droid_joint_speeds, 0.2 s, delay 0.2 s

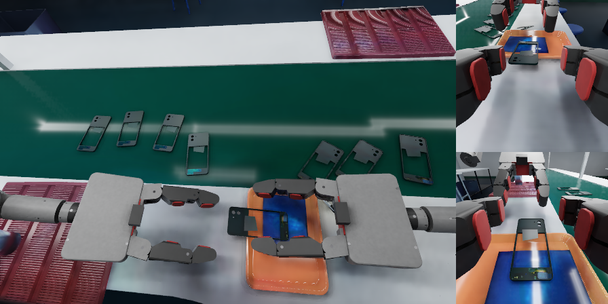R joints -26 69 -15 -68 8 -38 53, 367 98 100, 1 98 -19, 100 -1 0, 106. L joints -88 -54 88 -100 -103 87 80, 340 216 79, 4 -92 -39, -100 -3 -4, 106. Camera 250 113 615, 48 13 -87, 9 -99 -10

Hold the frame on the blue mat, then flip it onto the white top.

[0.08, -0.06, -0.07, -0.17, 0.10, 0.15, 0.19, 0.00, -0.26, -0.07, 0.24, 0.32, 0.07, 0.06, 0.10, 0.00]
